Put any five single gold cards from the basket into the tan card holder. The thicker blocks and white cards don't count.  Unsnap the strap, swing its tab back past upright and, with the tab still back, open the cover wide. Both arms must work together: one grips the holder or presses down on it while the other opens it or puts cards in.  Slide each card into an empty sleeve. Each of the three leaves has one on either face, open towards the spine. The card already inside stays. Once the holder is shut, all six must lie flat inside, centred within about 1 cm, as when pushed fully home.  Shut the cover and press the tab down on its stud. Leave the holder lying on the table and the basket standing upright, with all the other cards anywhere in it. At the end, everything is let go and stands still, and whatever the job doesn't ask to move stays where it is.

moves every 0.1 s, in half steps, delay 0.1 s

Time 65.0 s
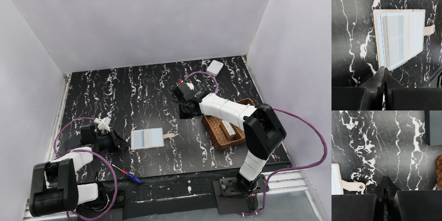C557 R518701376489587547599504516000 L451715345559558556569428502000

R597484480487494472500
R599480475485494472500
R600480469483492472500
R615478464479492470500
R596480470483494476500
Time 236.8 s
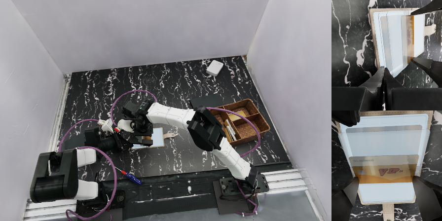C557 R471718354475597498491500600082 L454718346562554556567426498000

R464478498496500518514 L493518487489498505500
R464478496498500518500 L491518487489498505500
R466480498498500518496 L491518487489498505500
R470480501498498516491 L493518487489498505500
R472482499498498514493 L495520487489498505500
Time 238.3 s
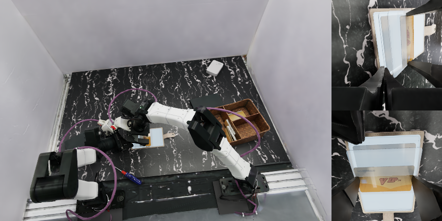C557 R465716354466594496492501600080 L454718346562554556567425498000

R506494501 L493518487489498505500
R506494503 L493518487491498505500
R506496501 L493518487489498505500
R506500501 L493518487489498505500
R506504501 L493518487489498505500
R506508501 L493518487489498505500
R506508503 L493518487491498505500
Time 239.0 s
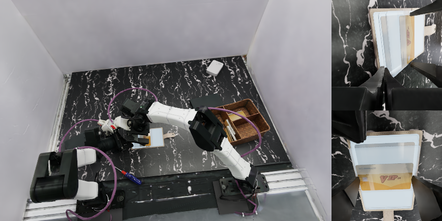C557 R465715354465594496492501600080 L454718346562554556567425498000

R504508502 L493518487489498505500
R502504502 L493518487489498505500
L493518487489498505500
L493518487491498505500
R522500502498498498475 L493518487491498505500
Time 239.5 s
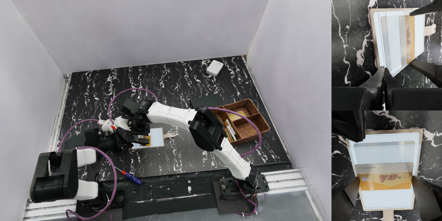C557 R466715354466594497492500600080 L454718346562554556567425498000

R540498502498498496475 L493518487489498505500
R542498503498498496481 L493520487489498505500
R542488507 L493518487489498505500
R533484514 L493518487489498505500
R534486516500500504500 L493518487489498505500
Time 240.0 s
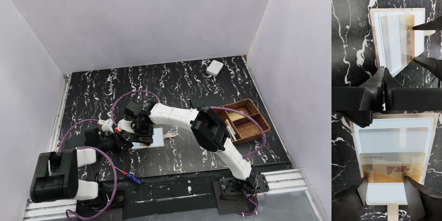C557 R472716351470595495490502599056 L454718346562554556567425498000

R526490517 L493520487489498505500
R514498516 L493518487489498505500
R507506509 L493518487491498505500
R503512506 L493518487489498505500
R501508506 L493518487489498505500
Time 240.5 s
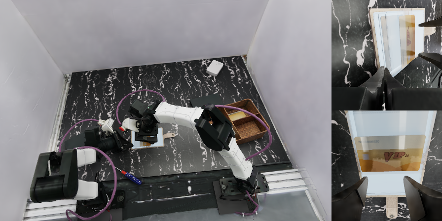C557 R476717353470595496490502600056 L454718346562554556567425498000

R497508508 L493518487489498505500
R495508508 L493518487489498505500
R495506508 L493518487491498505500
R499506506 L493520487489498505500
R502506504 L493520487489498505500
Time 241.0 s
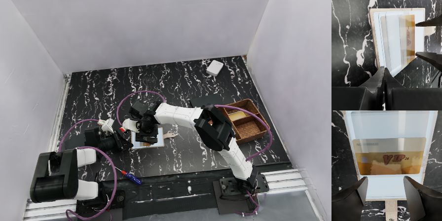C557 R476718353469595496490501600056 L454718346562554556567425498000

R502506504 L493518487489498505500
R502506504 L493518487489498505500
R504506504 L493518487489498505500
R504506504 L493518487491498505500
R504506502 L493520487489498505500
R504506502 L493518487489498505500
R504506500 L493518487491498505500
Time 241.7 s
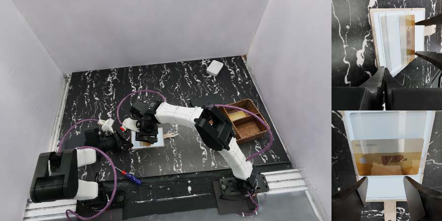C557 R475718353467594495490501599056 L454718346562554556567425498000

R504506500 L493520487489498505500
R504506500 L493518487489498505500
R504506498 L493518487489498505500
R504506500 L493518487489498505500
R508508501 L491518487489496505500
R512510503 L491518487489496505500
R510514505 L493520487489498505500
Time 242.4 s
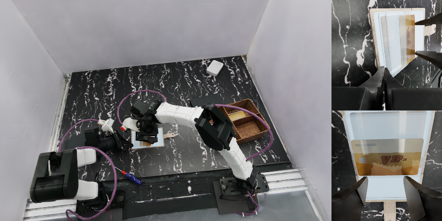C557 R475718354467594495490502599056 L454718346562554556567425498000

R510518505 L493518487489498505500
R510520505 L493518487489498505500
R510518503 L493518487489498505500
R510518503499500494500 L493520487489498505500
R510518503499500494500 L493520487489498505500
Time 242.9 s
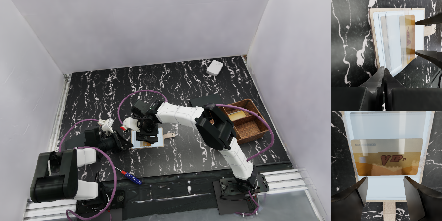C557 R475718354466594495489502599055 L454718346562554556567425498000

R510518503499500494500 L493518487489498505500
R510518503499500494500 L493518487491498505500
R510518503499502494500 L493518487489498505500
R508518503499502494500 L493520487489498507500
R508518501499502494500 L493520487489498505500
R508518501499502494500 L493518487489498505500
R508516501499502494500 L491518487489496505500
R508516501499502494500 L493520487489498505500
R508516501499502494500 L493518487491498507500
R508516501499502494500 L493520487489498505500
R508516501499502494500 L493520487489498505500
R508516501499502494500 L491518487489496505500
R508516501499502494500 L493518487489498505500
R500512500499502494500 L493520487489498505500
R494508499499502494500 L493520487489498505500
R486506498499502494500 L493518487491498505500
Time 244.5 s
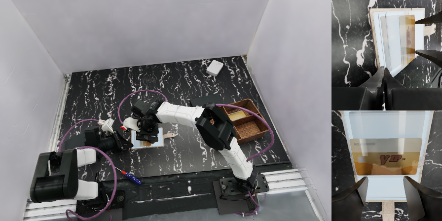C557 R475718354466594495489502599055 L454718346562554556567425498000

R480506498 L493518487489498505500
R482506496 L493520487489498507500
R481506494 L493520487489498505500
R481502488 L491520487489496507500
R479500488 L491518487489496505500
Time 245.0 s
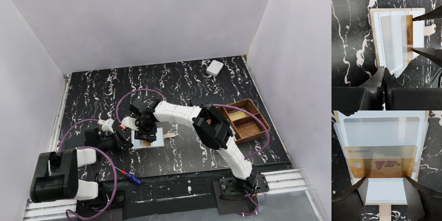C557 R473718356467594495489502599055 L454718346562554556567425498000

R479498488 L491520487489496505500
R479496486 L491520487489496507500
R484494482 L493520487489498507500
R484494482 L493518487489498505500
R484494482 L491518489491498505500
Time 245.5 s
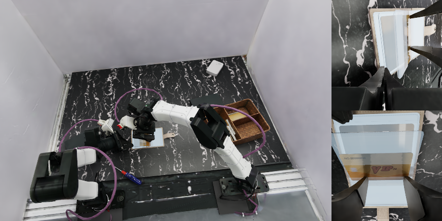C557 R472719357468595495490502599055 L454718346562554556567425498000

R484494482 L493518489491498505500
R484494482 L493518489491498505500
R484494482 L495518489491498505500
R486494482 L493518489491498505500
R486494482 L493518489491498505500
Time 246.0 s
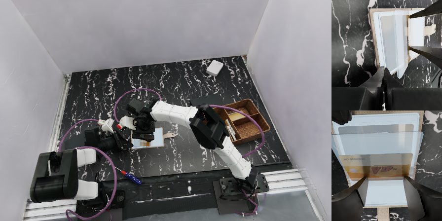C557 R472719357469595496491501600055 L454718346562554556567425498000

R488494485 L493518489491498505500
R487494487 L493518489491498505500
R489494489 L493518489491498505500
R491494491 L493518489491498505500
R492496495 L493518489491498505500
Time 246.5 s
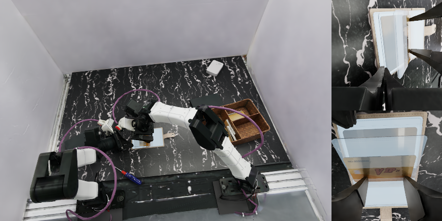C557 R471718355470595497491501600055 L454718346562554556567425498000

R494496497 L495518489491498505500
R494496497 L495518489491498505500
R496496498 L495518489491498505500
R496496498 L493518489491498505500
R496496498 L491518489491498505500
R496496500 L493518489491498505500
R496496500 L493518489491498505500
R496496500 L495518489491498505500
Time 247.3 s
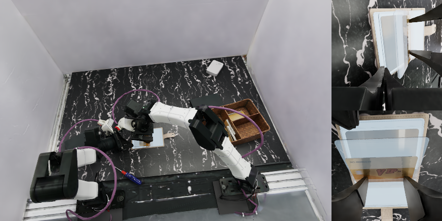C557 R470718355469595495491502600055 L454718346562554556567426498000

L493518489491498505500
L493518489491498505500
L493518489491498505500
R498504502 L493518489491498505500
R496510502 L493518489491498505500
R492510501 L493518489491498505500
R488510501 L493518489491498505500
R482508500 L493518489491498505500
R480508502 L493518489491498505500
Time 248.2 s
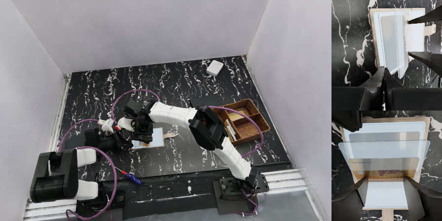C557 R469718354468595494490503599055 L454718346562554556567426498000

R478506502 L495518489491498505500
R476506501 L495518489491498505500
R478506502 L495518489491498505500
R480508502506500503500 L493518489491498505500
R480508502508498503500 L493518489491498505500
